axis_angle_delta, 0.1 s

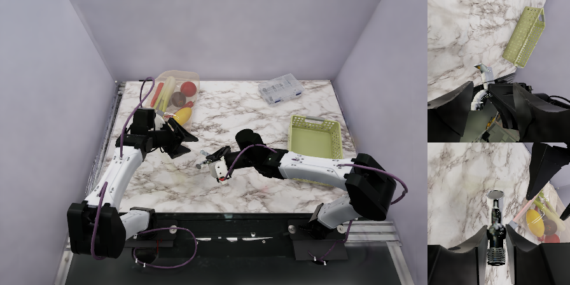R 205 79 165, 3 91 -42, 68 29 68, 24. L 260 154 199, 46 -65 -61, 33 -52 79, 56. Camera -172 63 918, 52 0 -86, 0 -100 -1

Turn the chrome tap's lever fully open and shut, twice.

right position: 1.0 0.9 2.0; rotation: 0.37 -0.93 0.00 14.9; gripper: 0.0
left position: -0.4 -0.7 0.4; rotation: -0.40 0.48 -0.78 10.2; gripper: 5.6
